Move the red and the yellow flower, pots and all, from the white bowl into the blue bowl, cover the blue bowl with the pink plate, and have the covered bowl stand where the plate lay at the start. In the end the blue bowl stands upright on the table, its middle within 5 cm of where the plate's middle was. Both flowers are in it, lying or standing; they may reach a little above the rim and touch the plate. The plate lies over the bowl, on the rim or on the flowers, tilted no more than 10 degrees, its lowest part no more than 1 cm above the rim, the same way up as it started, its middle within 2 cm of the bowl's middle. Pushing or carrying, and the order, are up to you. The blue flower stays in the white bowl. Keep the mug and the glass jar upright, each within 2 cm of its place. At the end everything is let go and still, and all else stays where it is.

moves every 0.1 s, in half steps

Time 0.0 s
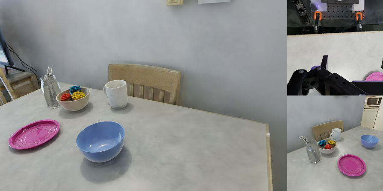C527 R419518297464593491420474554088e358435222

R496512528501500498495
R492522555502500494495
R487532581503500493500
R487530570
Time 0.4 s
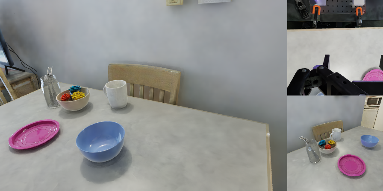C527 R418520304467594492418476552083e360434224

R485534573500502494500
R486534578500502494500
R487536587503504493500
R489528570502504494500
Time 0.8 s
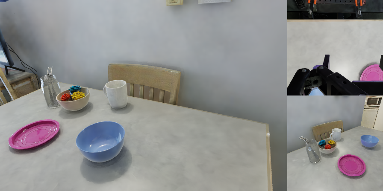C527 R416525315470595492417479551083e362433230

R488530572502504494491
R490530577502504494491
R488532589502504494494
R492524574
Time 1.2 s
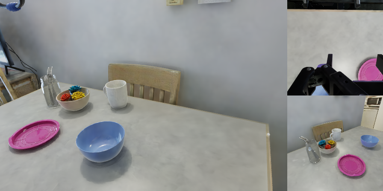C527 R414530325474596493416481551074e365432236

R492526578502502494496
R492528583502502494495
R491530593503504493500
R492524574501504496500
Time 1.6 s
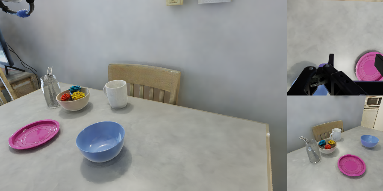C527 R413534336478597494415484550070e367431243

R490526577501504496500
R492528583502504494500
R491532593503502493500
R491526576
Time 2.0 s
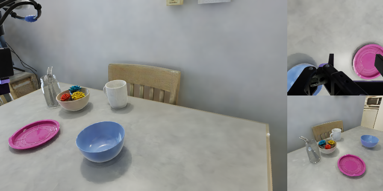C527 R411538346481598495415486550070e370432251

R490532577501502496491
R491536580502504494491
R490542588502504494494
R492534572501504496500
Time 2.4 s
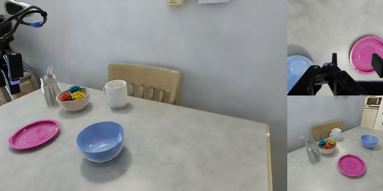C527 R410543357484599496414488550060e372433259

R492546567500502494496
R494556566500502494500
R496568569501502492500
R497556552501502492500
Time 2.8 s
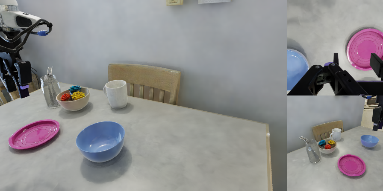C527 R408551366487599497414490550056e374435267

R500566545501502492495
R503572537502502490495
R504582536500502489500
R505568527500502489500
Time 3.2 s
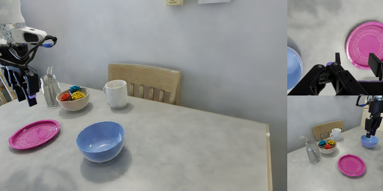C527 R407561371490599498414492550051e375438275

R504574525500500489500
R503578527500500489500
R503582527502500490500
R502570522501500492500
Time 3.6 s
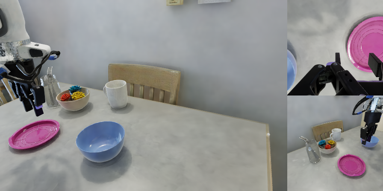C527 R407572375494600499413495550051e377441282

R503564520501500492491
R504554518499500491491
R504546518499500491494
R504540518501502492500
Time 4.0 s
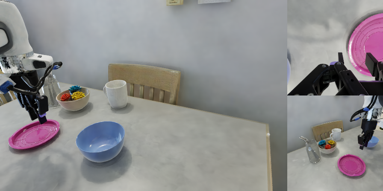C527 R406581377496600499413497549042e377445288

R504534517500502494500
R506530513
R507526511
R507522509500500494500
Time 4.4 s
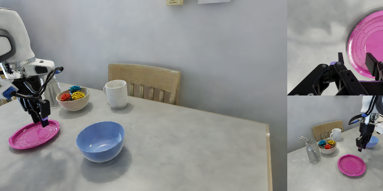C527 R406585378497600500413498550042e378447291

R507522509500500494500
R505522508
R506518507
R507512505
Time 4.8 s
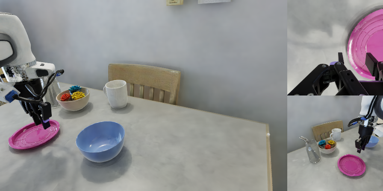C527 R406587379498600500413498549042e378448292

R507506505
R507504503
R506502502
R506504502
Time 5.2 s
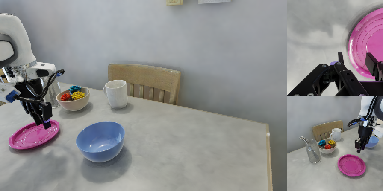C527 R407588380499600500413499549042e378448293

R504504500
R503502499
hold
hold
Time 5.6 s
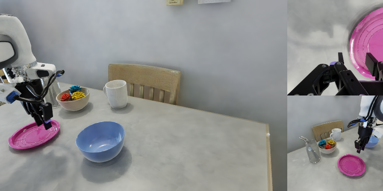C527 R407588380500600500413500550042e378449293

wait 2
R497528501
R496558505
R494572504
R495578502
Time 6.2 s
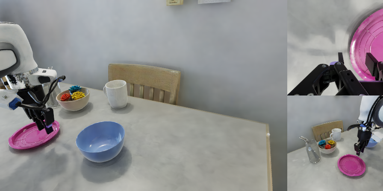C527 R407594380500600500413500549042e379451296

R496576505
R498560506
R500548506
R498528506
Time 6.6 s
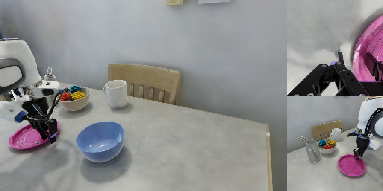C527 R407604379501600500413501549042e380456302

R498512506
R496502505
R496498505
R497498503
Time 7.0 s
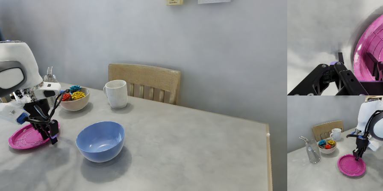C527 R407605380501600500413501549042e380457303

R496500500
R496500500499502502460
R496500499499502502460
R496500499499500502462
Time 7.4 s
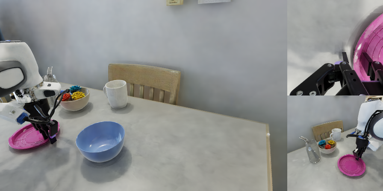C527 R407605380501600500413501549024e380457303

R496500499499500502472
R496500499499500502481
R496500499499500502488
R496500499499500502488
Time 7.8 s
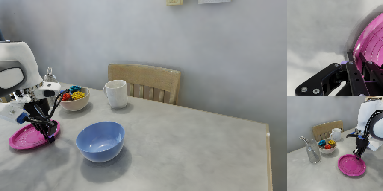C527 R407605380501600500413501549012e380457303

R496500499499500502489
hold
hold
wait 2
R513464477
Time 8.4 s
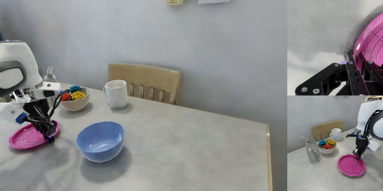C527 R406605380500600500413500550012e380457302

R525428456
R537428430
R546434411
R548450396
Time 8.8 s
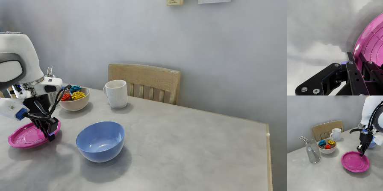C527 R412598374499600499413500550012e381452297

R534466410
R533476412
R534480415
R540482410505500498490
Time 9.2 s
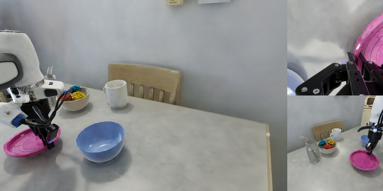C527 R417597362498600497413500550011e383448291

R536482426508500496490
R539482425508500496490
R540480423508498496490
R543480414506498496490
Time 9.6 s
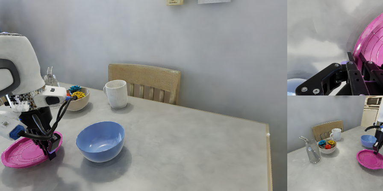C527 R423597351498600497413500550011e385446287

R537480429506498496490
R533492435506500496490
R527500446508500495490
R525508452507498494490
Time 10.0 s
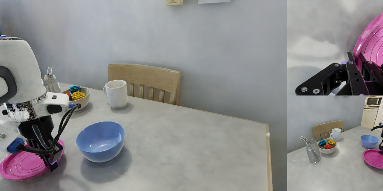C527 R428598342498600497413499550011e387444283

R522510457507498494490
R522508463506498496490
R518504475506500496490
R515506484506500496490
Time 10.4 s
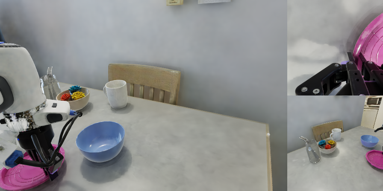C527 R430600337498600498413499550011e388445283

R511510493506500496490
R509514499506498496490
R508518501504498495490
R508520501504498495490
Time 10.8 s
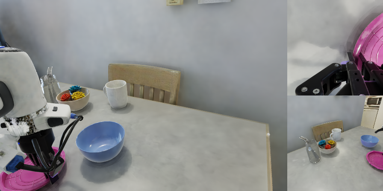C527 R430602336498600498413499550011e389445283

R507516503504500495490
R509510505506500496490
R511504506506500496490
R511502506506500496490
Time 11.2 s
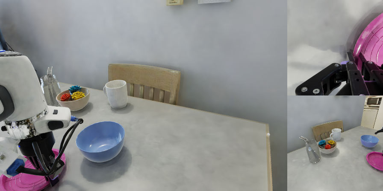C527 R430604335498600498413499550011e389446285

R511502506504500495490
R511502506504500495490
R509502504504500495490
R506502500
